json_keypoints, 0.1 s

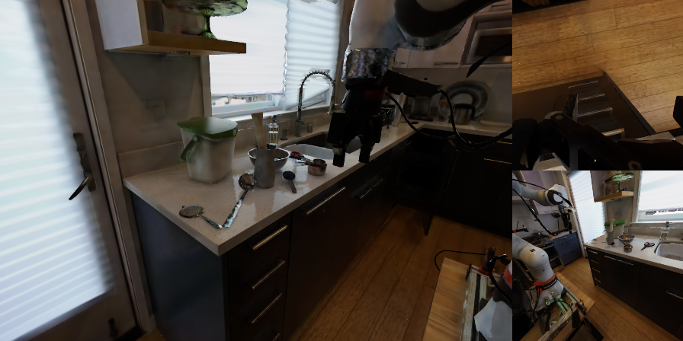R 353 161 241, -4 13 -99, 21 97 12, 88. Camera 173 661 417, 62 -69 -36, -74 -67 1
{"arm": {"points": [357.8, 145.9, 359.7, 341.4, 108.5, 234.5, 363.7, 213.8, 247.0]}}

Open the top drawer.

{"arm": {"points": [369.2, 144.4, 316.8, 386.7, 108.5, 192.6, 372.5, 209.0, 203.6]}}
